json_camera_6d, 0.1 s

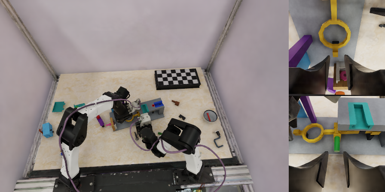R -19 165 1026, -30 -60 74, 95 -27 17, 38. L -141 142 1039, 26 49 83, 29 78 -55, 37. Camera 983, 0 -56 -83
{"right": {"position": [-0.019, 0.165, 1.026], "rotation": [-0.093, -0.750, -0.654, 0.948, -0.267, 0.171], "gripper": 0.038}, "left": {"position": [-0.141, 0.142, 1.039], "rotation": [0.921, -0.386, -0.058, 0.293, 0.782, -0.550], "gripper": 0.037}}

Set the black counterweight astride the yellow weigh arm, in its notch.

{"right": {"position": [-0.012, 0.173, 1.021], "rotation": [-0.093, -0.751, -0.653, 0.955, -0.252, 0.154], "gripper": 0.038}, "left": {"position": [-0.145, 0.125, 1.016], "rotation": [0.917, -0.392, -0.078, 0.293, 0.793, -0.534], "gripper": 0.037}}
